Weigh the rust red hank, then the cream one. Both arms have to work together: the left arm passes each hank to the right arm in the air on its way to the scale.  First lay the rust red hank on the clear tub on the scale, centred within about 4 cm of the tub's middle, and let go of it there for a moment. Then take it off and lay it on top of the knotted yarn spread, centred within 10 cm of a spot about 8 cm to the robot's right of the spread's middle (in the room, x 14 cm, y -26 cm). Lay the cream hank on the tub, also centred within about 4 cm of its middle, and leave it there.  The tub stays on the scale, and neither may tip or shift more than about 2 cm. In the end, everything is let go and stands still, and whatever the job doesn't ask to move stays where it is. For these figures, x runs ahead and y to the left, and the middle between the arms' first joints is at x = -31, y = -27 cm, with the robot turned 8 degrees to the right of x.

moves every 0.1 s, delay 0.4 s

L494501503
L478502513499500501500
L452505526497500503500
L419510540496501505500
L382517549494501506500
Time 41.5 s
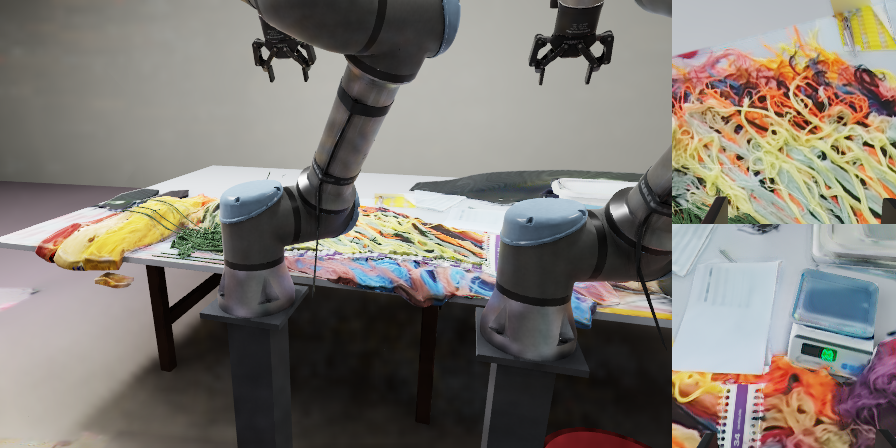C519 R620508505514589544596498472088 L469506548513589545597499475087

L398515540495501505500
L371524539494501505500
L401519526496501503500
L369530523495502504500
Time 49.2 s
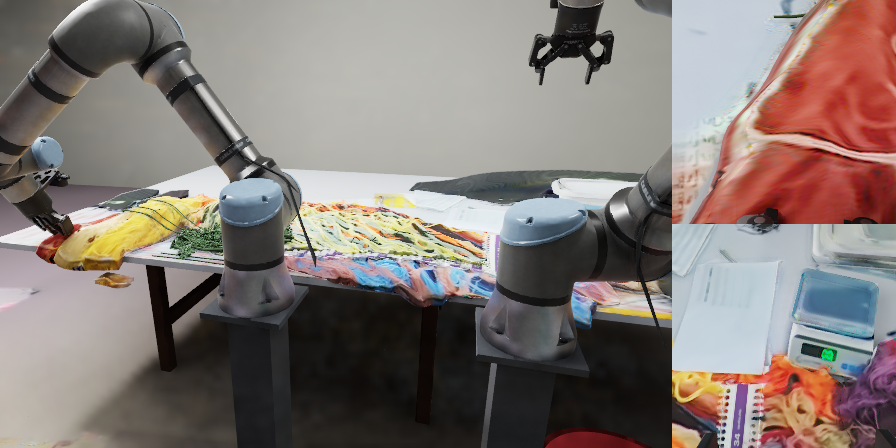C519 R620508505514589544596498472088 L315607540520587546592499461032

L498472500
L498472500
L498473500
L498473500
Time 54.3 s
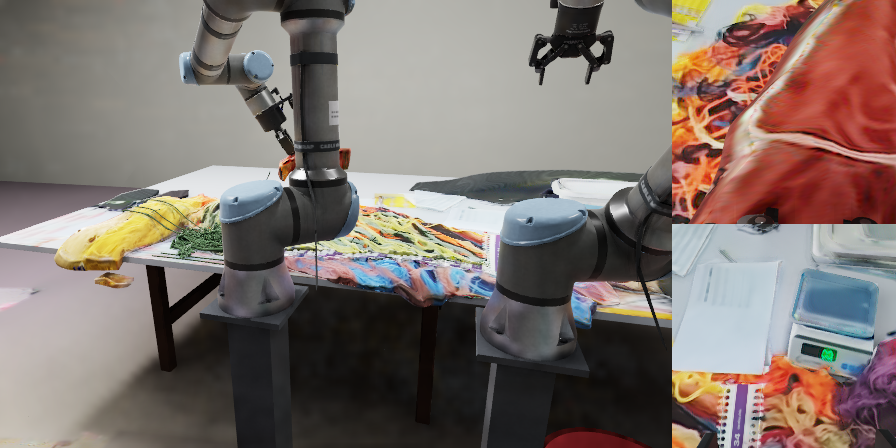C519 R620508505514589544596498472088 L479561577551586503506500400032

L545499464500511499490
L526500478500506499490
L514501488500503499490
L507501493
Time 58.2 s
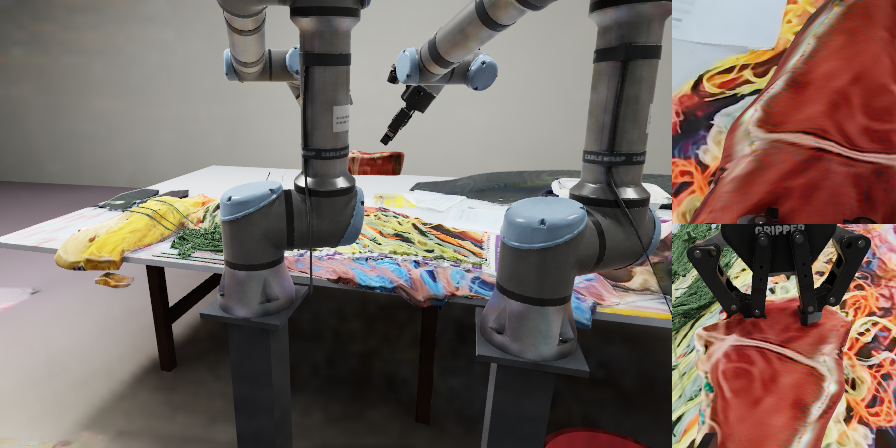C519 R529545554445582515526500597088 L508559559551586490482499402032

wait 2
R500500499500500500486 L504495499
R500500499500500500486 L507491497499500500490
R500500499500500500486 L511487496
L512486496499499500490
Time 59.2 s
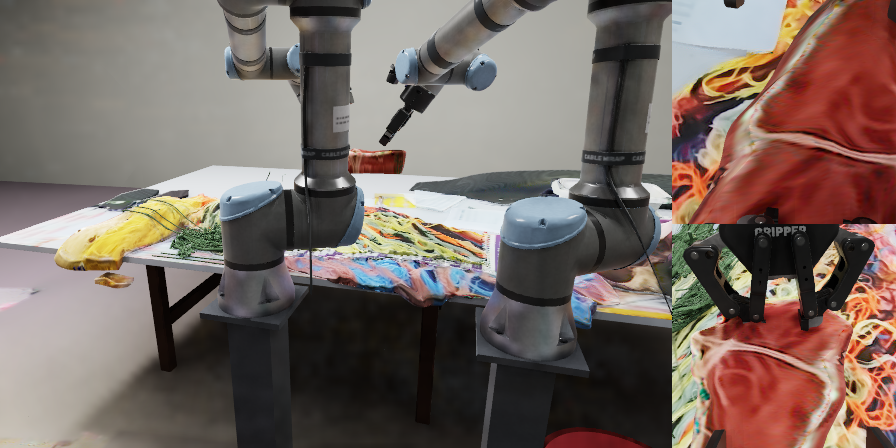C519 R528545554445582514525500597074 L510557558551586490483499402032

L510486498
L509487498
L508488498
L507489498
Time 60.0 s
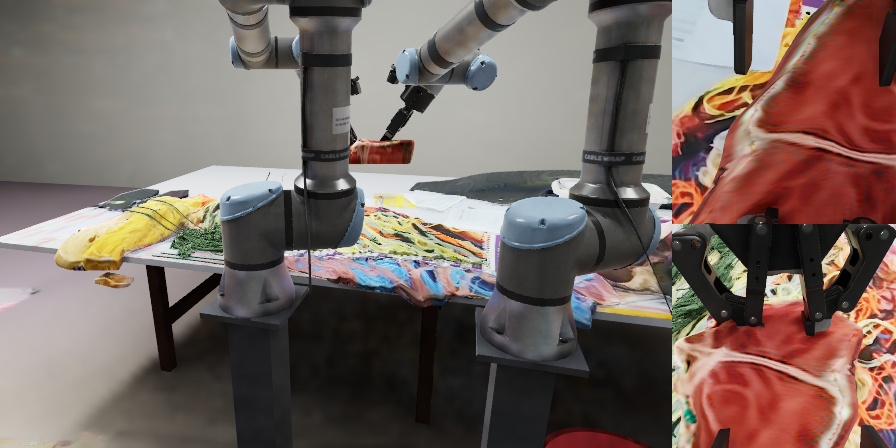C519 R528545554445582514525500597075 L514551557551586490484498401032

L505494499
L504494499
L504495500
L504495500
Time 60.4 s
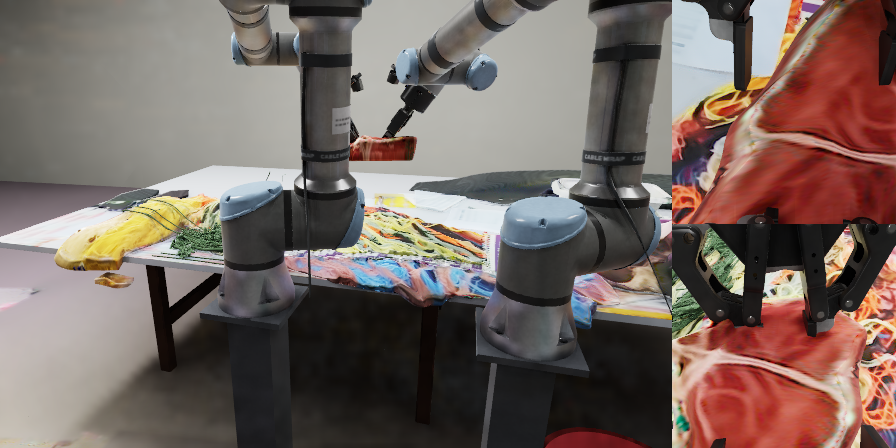C519 R528545554445582514525500597075 L515549556551586490484498401032

L503495500
L503496500
L503496499
L503496499
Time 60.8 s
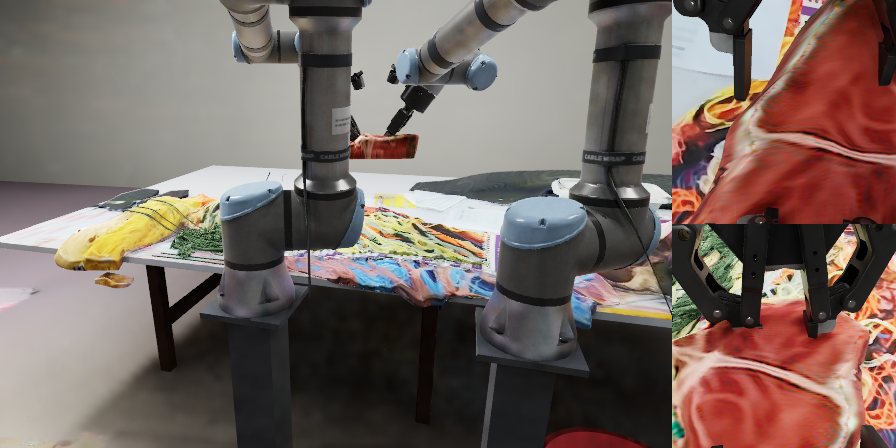C519 R528545554445582514525500597075 L516548556551586490484498401032

L503496499
L503496500
L503496500
L502496500
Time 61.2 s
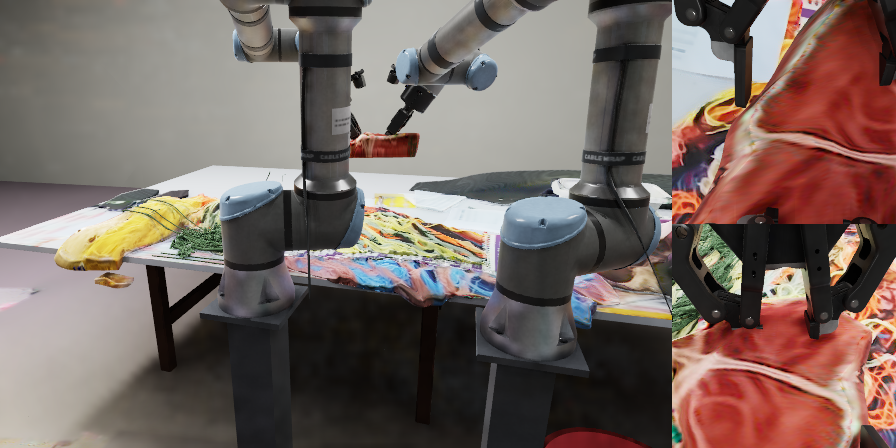C519 R528545554445582514525500597075 L517547556551586490484498401032

R500500501500500500460 L502496500
R500500500500500500460 L503496500
R500500500500500500460 L502497500
L502498500
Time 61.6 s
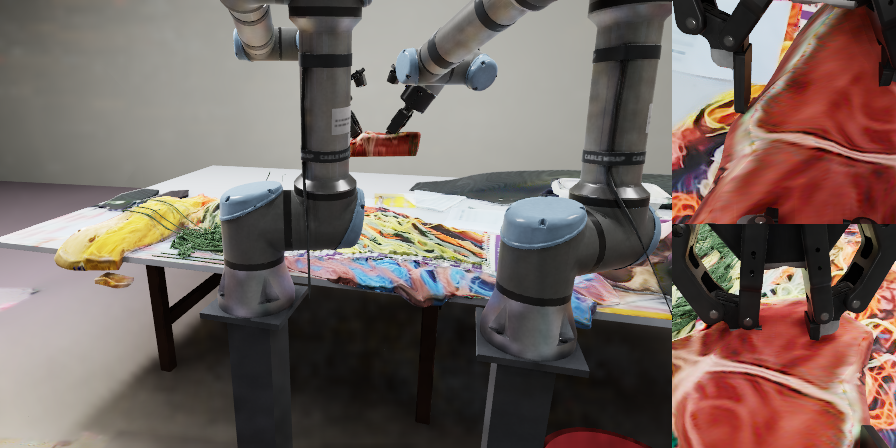C519 R528545554445582514525500597075 L517546556551586490484498401032

R500500500500500500460 L501499500
R500500500500500500460
R500500500500500500463
R500500500500500500465
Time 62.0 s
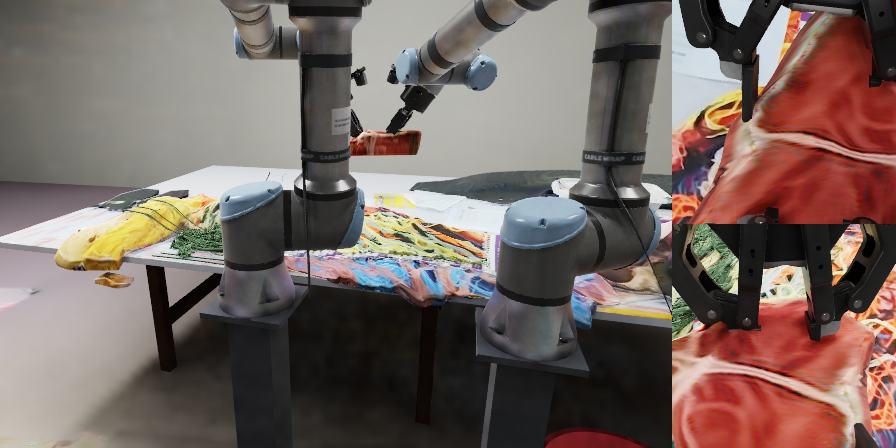C519 R528545554445582514525500597051 L518546556551586490484498401032

R500500500500500500467
R500500500500500500467
R500500500500500500467 L501499500500500500540
L500498500500500500540
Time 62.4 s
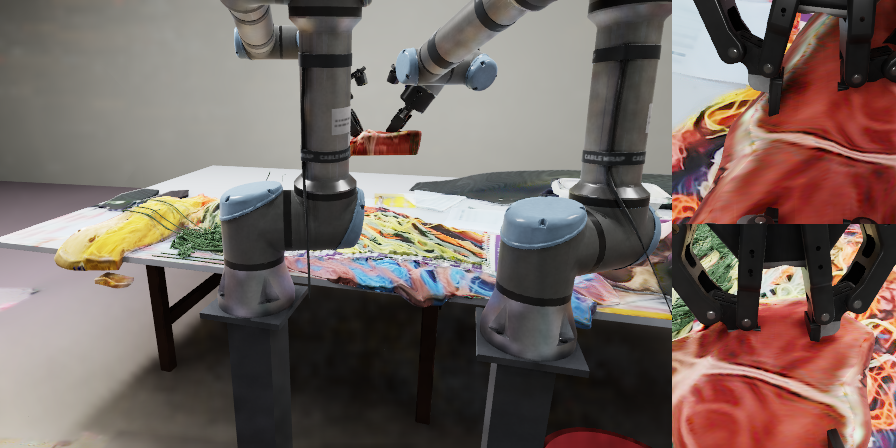C519 R528545554445582514525500597033 L518546556551586490484498401032

L500498500500500500540
L500499500500500500540
L498497500500500500533
L496495500500500500518
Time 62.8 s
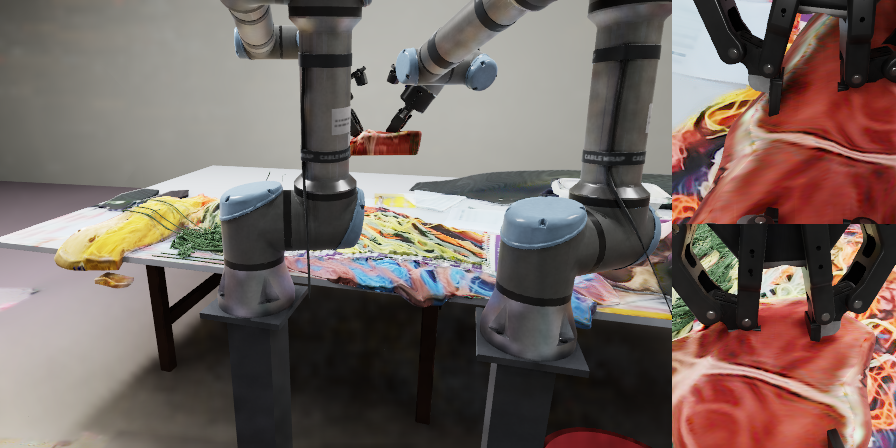C519 R528545554445582514525500597033 L518545556551586490483498401032

L493490501
L491486502
L489483503
L487481503
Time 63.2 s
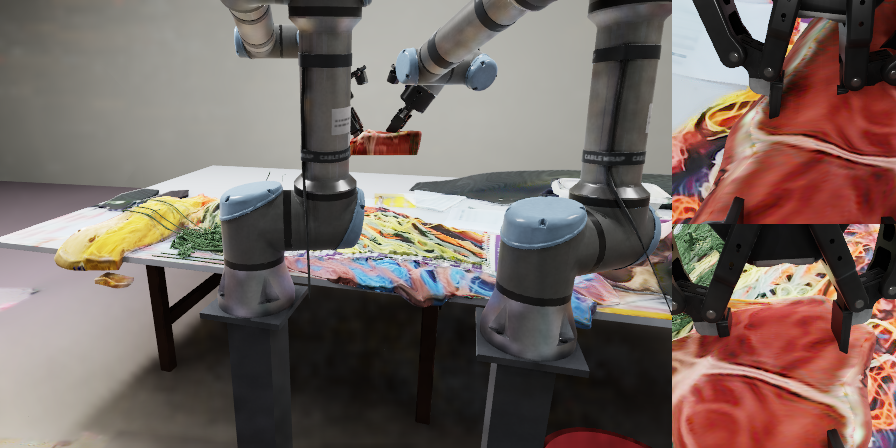C519 R528545554445582514525500597033 L518545556551586490483498401071

L486480503
L487481502
L487481502
L487481502
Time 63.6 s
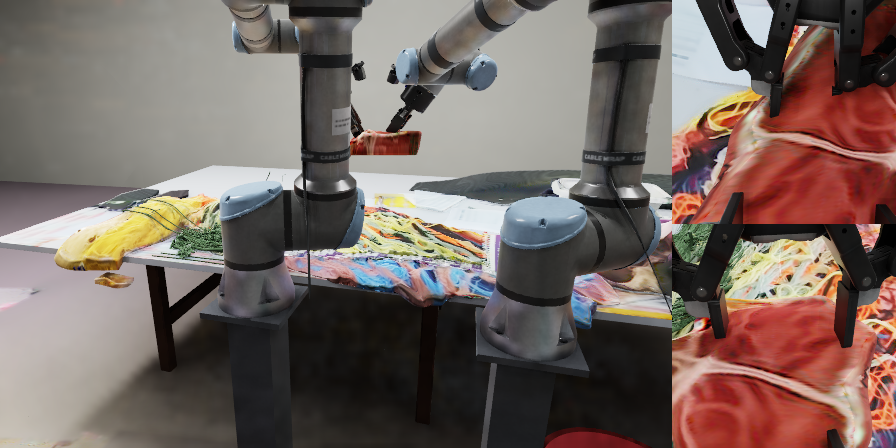C519 R528545554445582514525500597033 L516541556551586490483499401071

L487480502
L486480503
L486479503
L487480503
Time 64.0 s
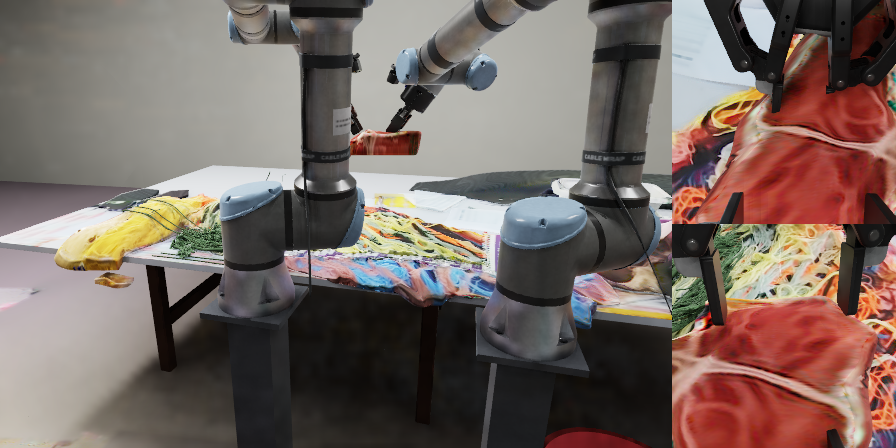C519 R528545554445582514525500597033 L513536557551586490483499401071

L490486502
L493491501
L495495501
L497498500
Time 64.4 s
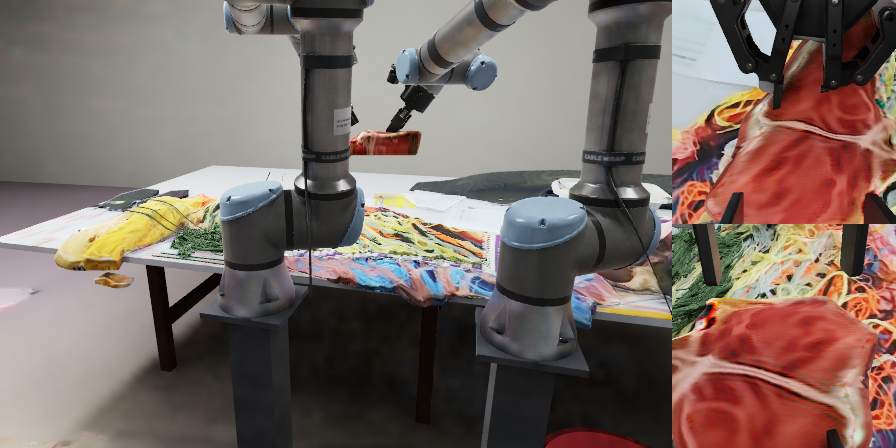C519 R528545554445582514525500597033 L510531558551586490483499401071

L497499500
hold
hold
hold
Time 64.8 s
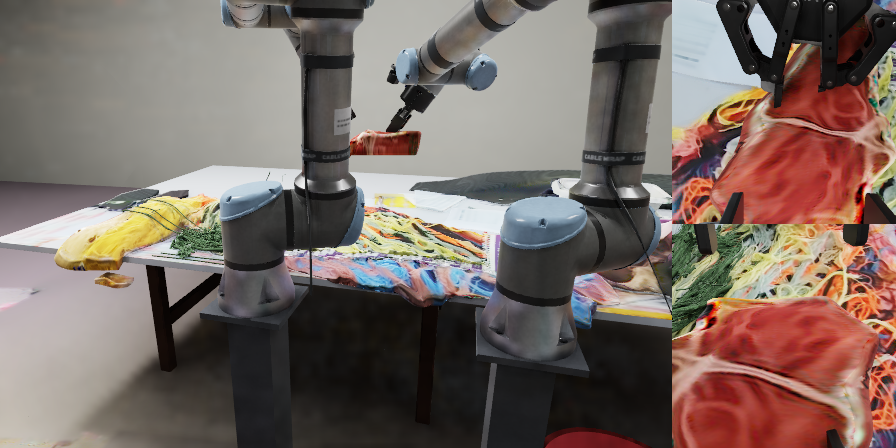C519 R528545554445582514525500597033 L509529558551586490483499401071

hold
hold
hold
R506501504
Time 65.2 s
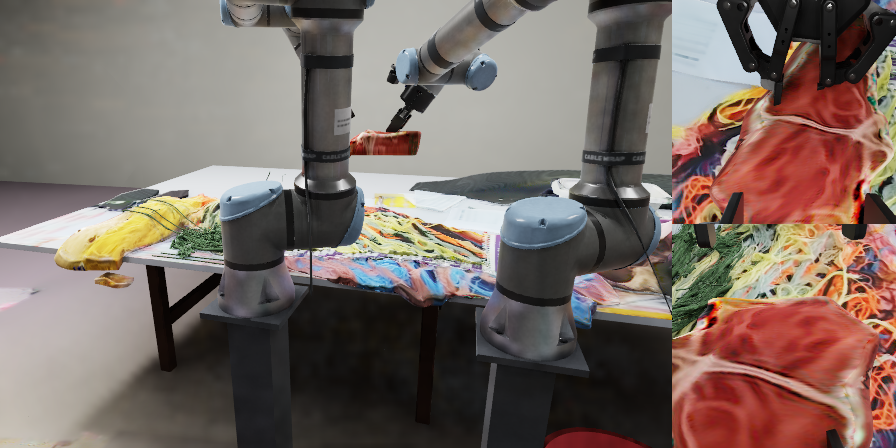C519 R528545554445582514525500597032 L508529558551586490483498401071

R522505514500502499490
R549509528500503498490
R583514544500505497490
R619521555500507496490
R602518545500506497490
R629522545500507497490
R598517531500505498490
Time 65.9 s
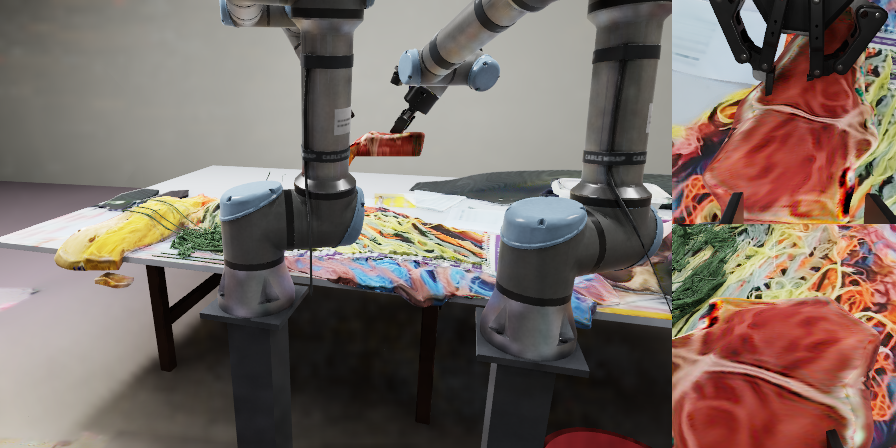C519 R535546558446583515527500596032 L508529558551586490483499401071

R629523531500506498490
R600517521500505499490
R635524518500506499490
R605519511500505499490
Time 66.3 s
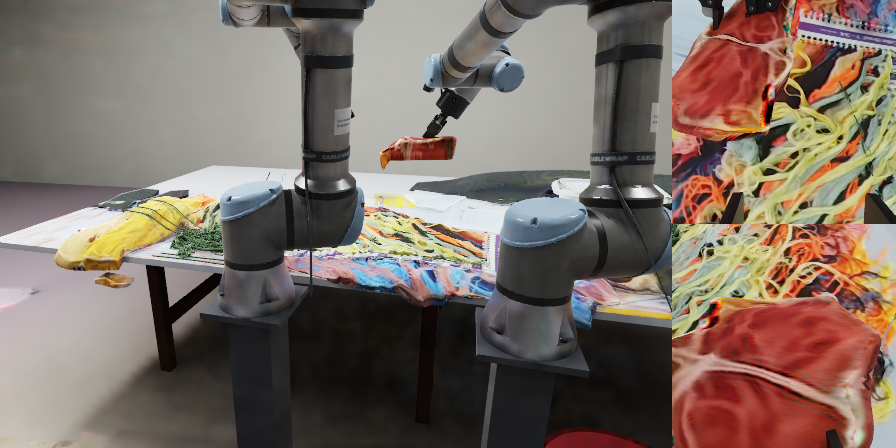C519 R563551570449584518532499595032 L508529558551586490483499401071

R639526504500507499490
R608520501500505500490
R637526491500507500490
R605520490500505500490
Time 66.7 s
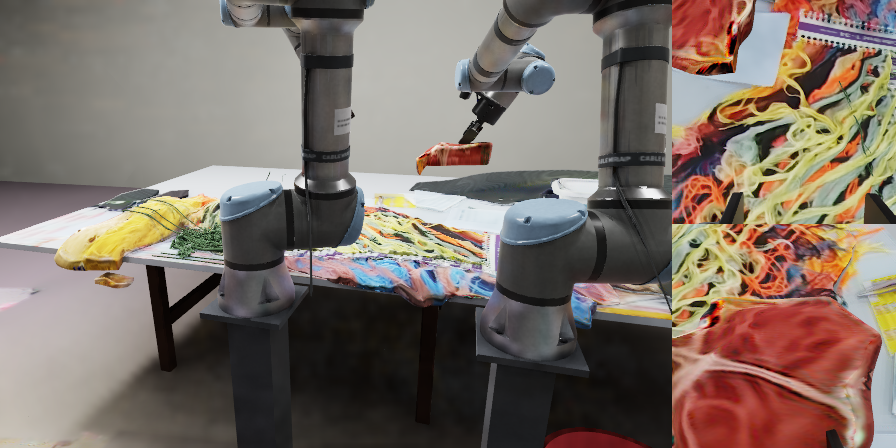C519 R591557576451585520536499593032 L508529558551586490483499401071

R628525479501506501490
R597519481501505501490
R614523471501506501490
R617525463501506501490
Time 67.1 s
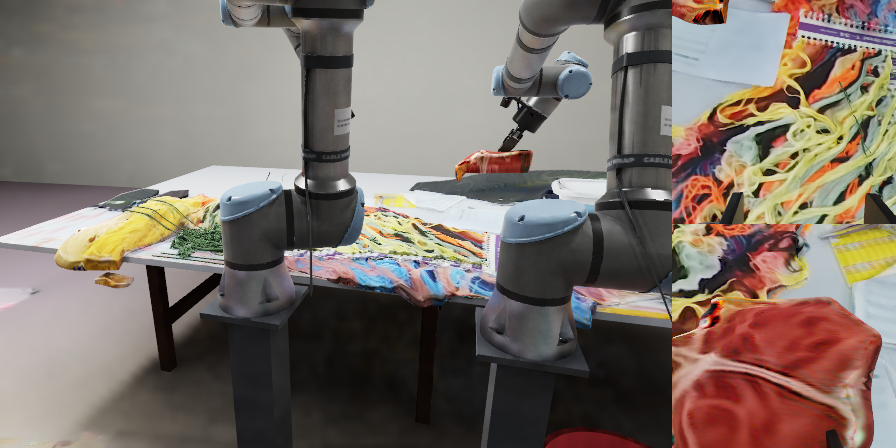C519 R620562576452585522541499591032 L508529558551586490483499401071

R594520469501505501490
R587519467501504501490
R567515473501503501490
R546510480
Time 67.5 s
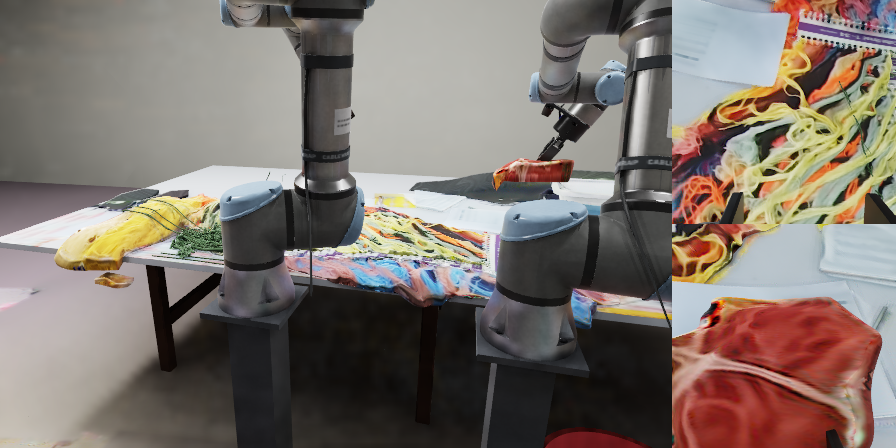C519 R647568570453585525545499589032 L508529558551586490483498401071

R529506487
R516503493
R508501497
R505500499
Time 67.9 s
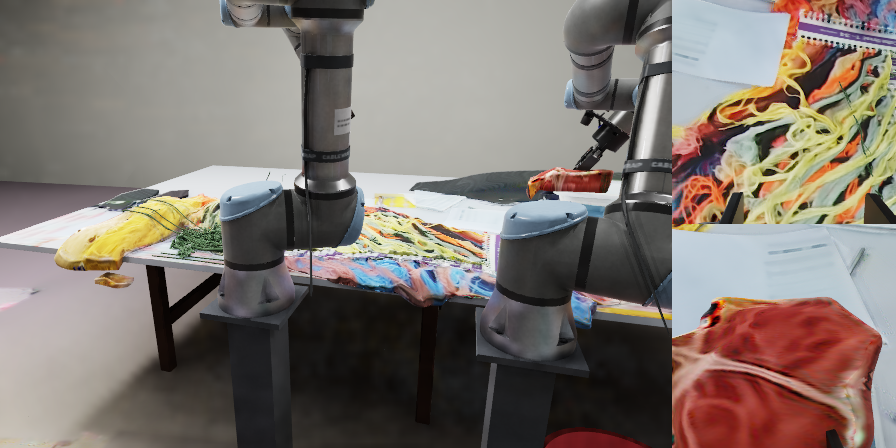C519 R666572563453584527548499588032 L508529558551586490483498401071

R502499500
hold
hold
hold
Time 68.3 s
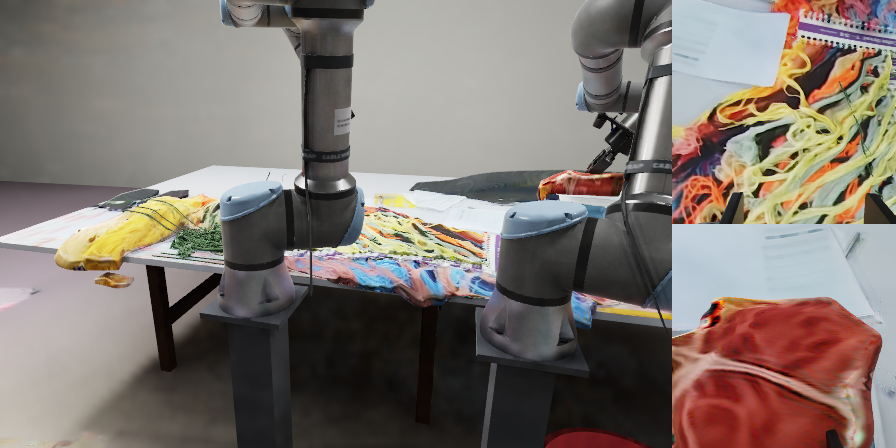C519 R670573561453584527548499587032 L508529558551586490483498401071

hold
R499506501
R499512501
R499518501
R498523500500499501490
R499525500
R498526500
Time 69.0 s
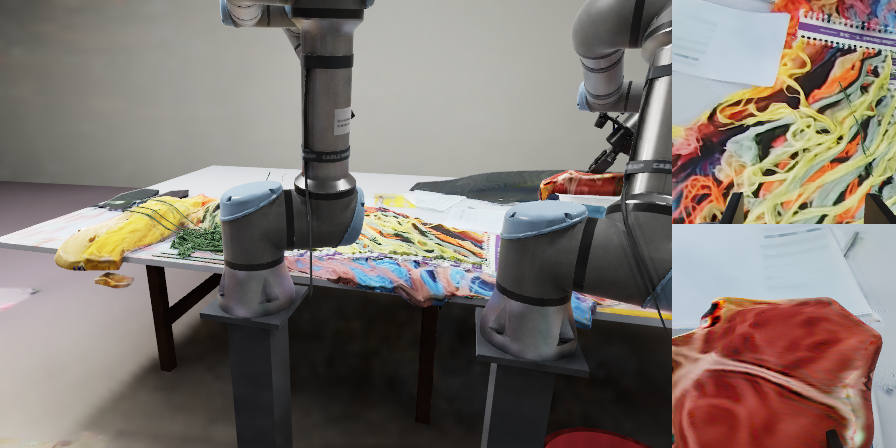C519 R671573561453584528549498587032 L508529558551586490483498401071

R499526499500498501490
R499521499
R499520499
R500520499
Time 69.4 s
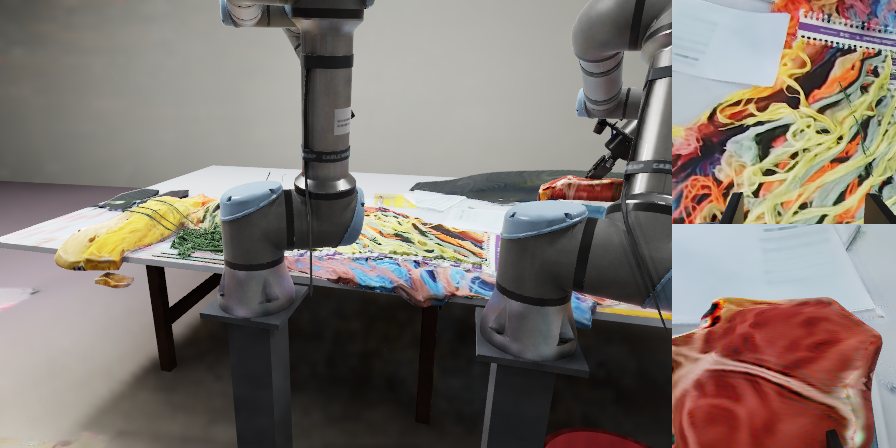C519 R670578562452584527548499588032 L508529558551586490483498401071

R500519499
R500517499
R500514499
R500511499
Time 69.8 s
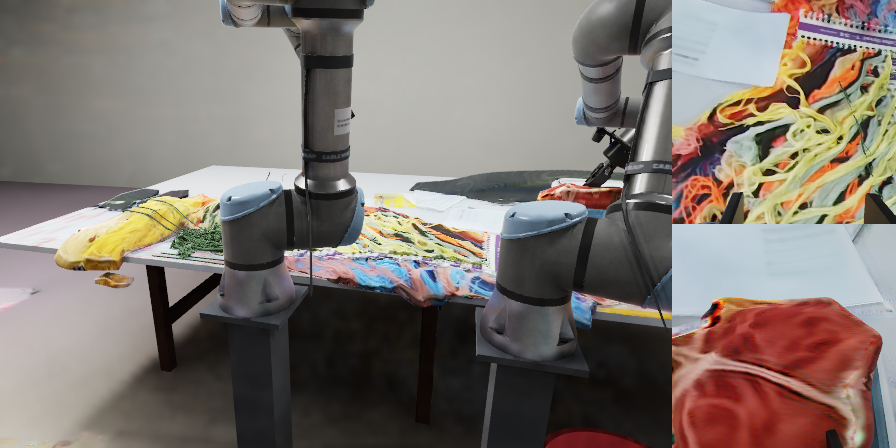C519 R670583562452583527547499588032 L508529558551586490483498401071

R500508499500500500540
R500506499500500500540
R500504499500500500540
R500503499500500500540
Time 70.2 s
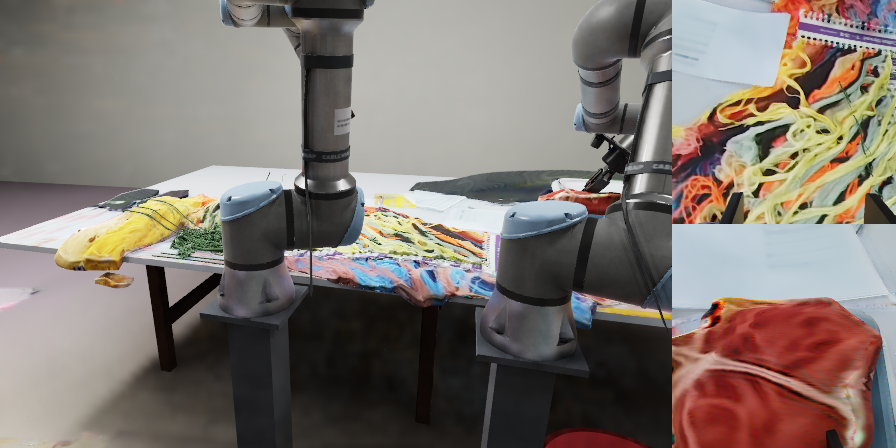C519 R670587562451583527547499588032 L508529558551586490483498401071

R500503499500500500537
R500502499500500500522
R501499498500500500508
R503496498
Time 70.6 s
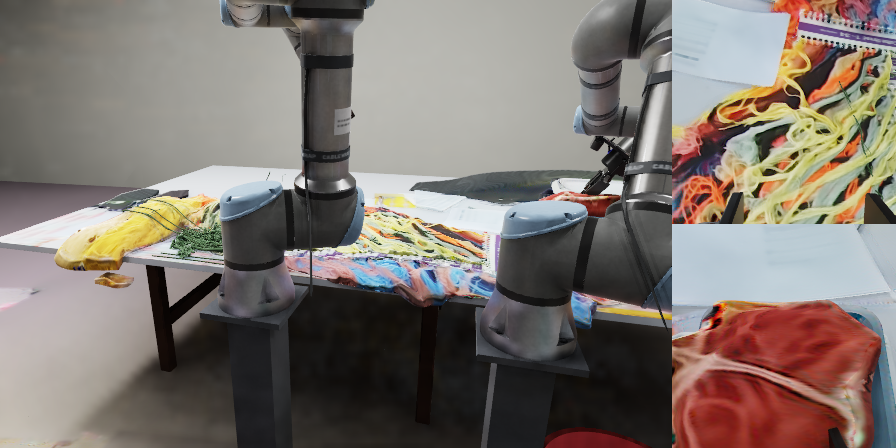C519 R670588562452583527547499588050 L508529558551586490483498401071

R505490497
R508485495
R510480495
R512477495
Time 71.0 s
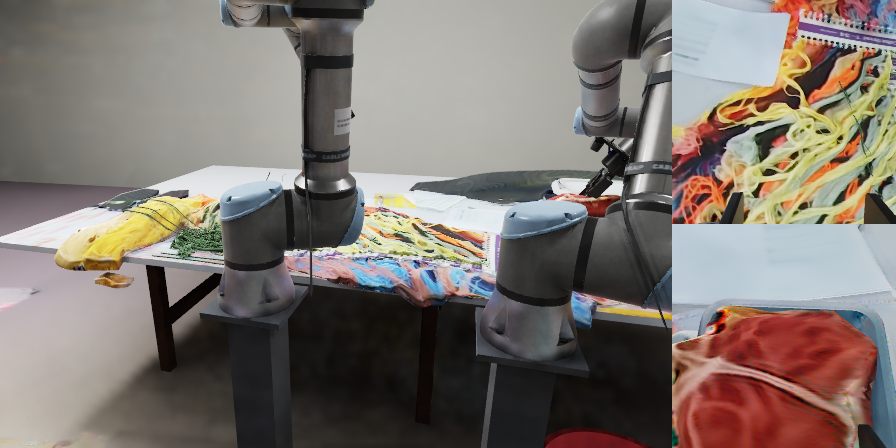C519 R670588561452583527547499588072 L508529558551586490483498401071

R512476495
R513475494
R513475494
R513475494
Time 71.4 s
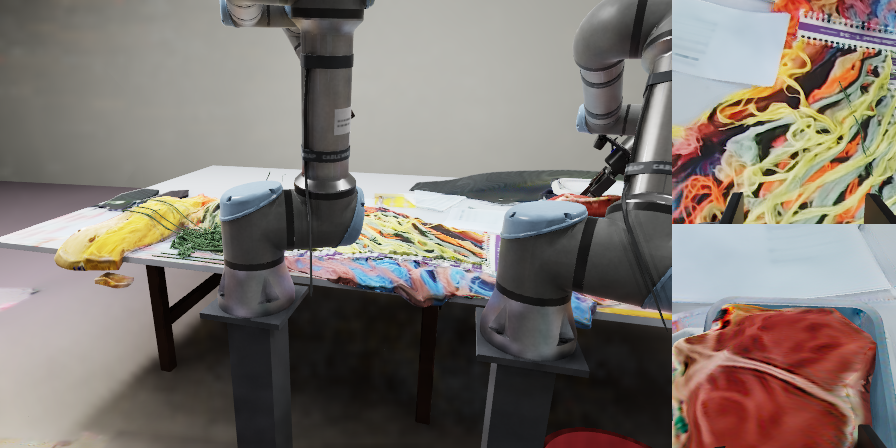C519 R672586560451583527547499588072 L508529558551586490483498401071

R513475494
R513475494
R510480496
R507485497
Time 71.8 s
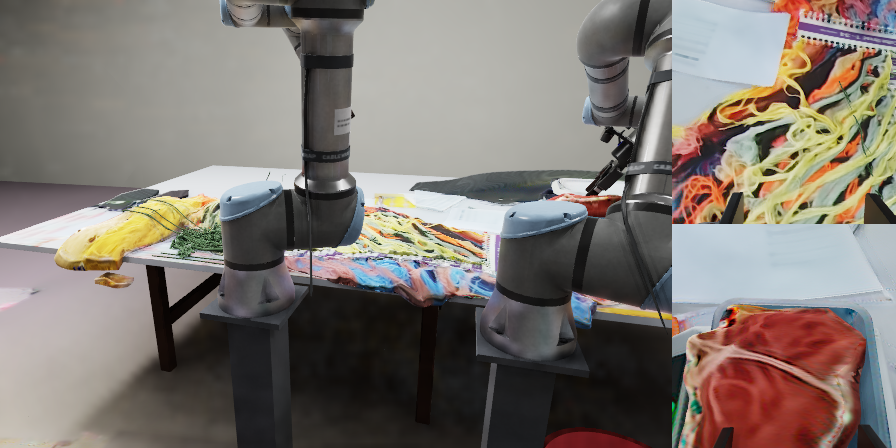C519 R675581559451583527547499588072 L508529558551586490483499401071

R504490498
R502493499
R501494500
R501495500
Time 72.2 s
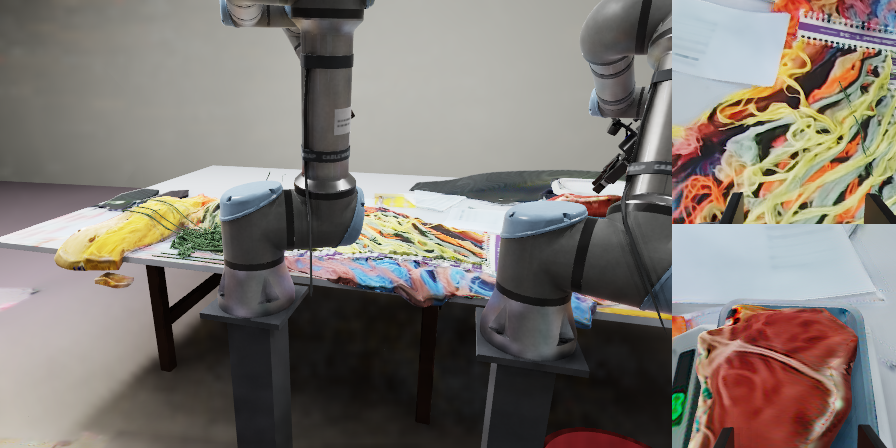C519 R677577557451583527547499588072 L508529558551586490483499401071

R501496501
R501497501
hold
hold
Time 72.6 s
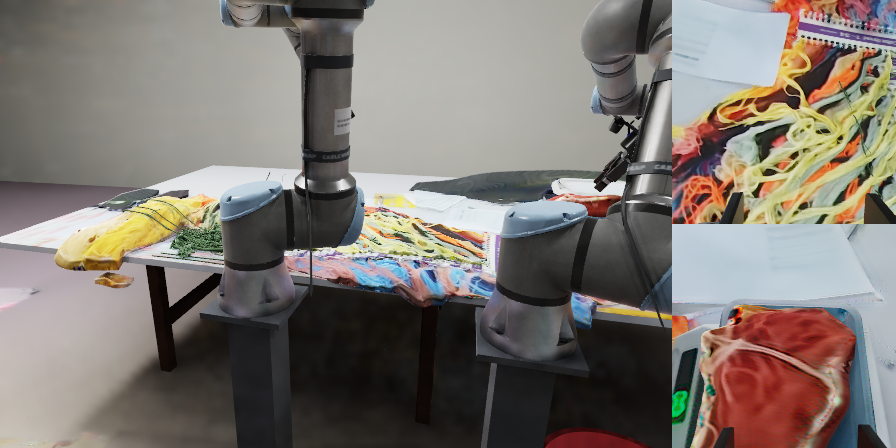C519 R678575557451583527547499588072 L508529558551586490483499401071

hold
hold
hold
L497502503500499500500
